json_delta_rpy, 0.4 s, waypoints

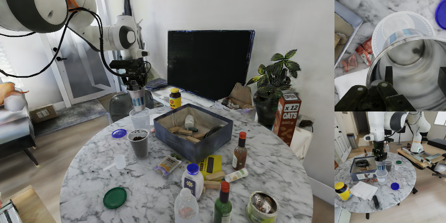R 683 273 260, 2 2 -100, -36 93 1, 54. Camera 136 -418 574, 66 59 -46, 64 -77 -7

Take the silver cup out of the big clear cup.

{"arm": {"position": {"x": -42.7, "y": -49.6, "z": 44.3}, "rotation": {"roll": -0.8, "pitch": 1.2, "yaw": -5.0}, "grip": 0.63}}
